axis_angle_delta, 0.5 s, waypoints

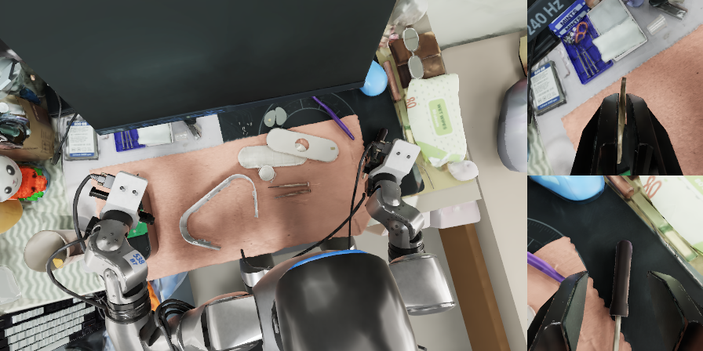R 217 -238 69, 68 -40 -61, -52 -86 -2, 43. L 255 296 143, 67 -10 -74, -50 -79 -35, 5. Camera 165 55 750, 8 -2 -100, -22 -98 0

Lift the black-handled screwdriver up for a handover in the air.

right position: 0.1 0.2 -3.8; rotation: 0.15 0.51 -0.85 6.6; gripper: 4.2
left position: -5.8 9.7 4.5; rotation: -0.39 -0.43 0.81 44.3; gripper: 0.0
